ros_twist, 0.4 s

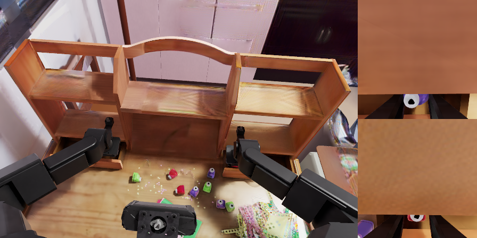R 475 -224 33, 26 0 -97, 0 -100 0, 34. L 476 261 28, 26 -1 -97, 0 -100 1, 29. Camera 1 -25 859, 62 3 -78, 8 -100 2

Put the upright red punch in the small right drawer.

right_twist: {linear: {x: -0.007, y: 0.004, z: 0.086}, angular: {x: -0.01, y: -0.05, z: 0.10}}
right_gripper: {position: 0.051}
left_twist: {linear: {x: 0.000, y: 0.000, z: 0.000}, angular: {x: 0.00, y: 0.00, z: 0.00}}
left_gripper: {position: 0.018}
